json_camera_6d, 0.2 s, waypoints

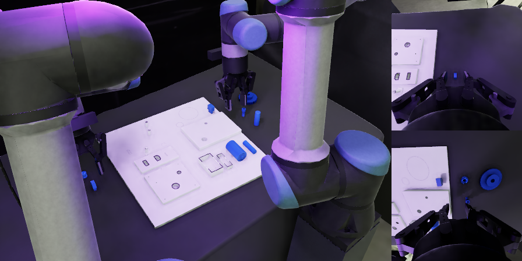R 123 -86 1280, 7 87 48, 86 -30 42, 44. L -271 108 1069, 25 93 27, -85 35 -41, 43. Camera 835, 0 -76 -65
{"right": {"position": [0.123, -0.086, 1.280], "rotation": [-0.513, -0.385, 0.767, 0.856, -0.301, 0.421], "gripper": 0.044}, "left": {"position": [-0.271, 0.108, 1.069], "rotation": [0.471, 0.127, -0.873, -0.846, 0.347, -0.405], "gripper": 0.043}}

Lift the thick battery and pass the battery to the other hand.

{"right": {"position": [0.102, -0.015, 1.199], "rotation": [-0.479, -0.201, 0.854, 0.857, -0.317, 0.406], "gripper": 0.044}, "left": {"position": [-0.271, 0.107, 1.069], "rotation": [0.471, 0.127, -0.873, -0.846, 0.347, -0.405], "gripper": 0.043}}
